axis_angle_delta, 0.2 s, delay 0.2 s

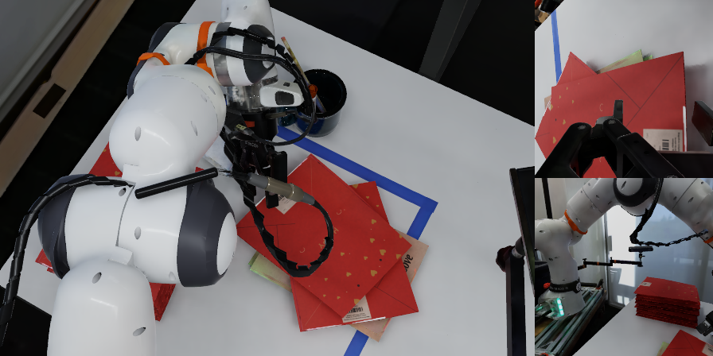R 525 -114 79, -72 -16 -68, 47 62 -63, 67. Camera 50 -183 1251, 40 5 -91, 12 -99 0

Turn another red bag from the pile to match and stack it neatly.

position: 0.1 0.7 -0.5; rotation: 0.60 0.48 -0.64 2.3; gripper: 6.6
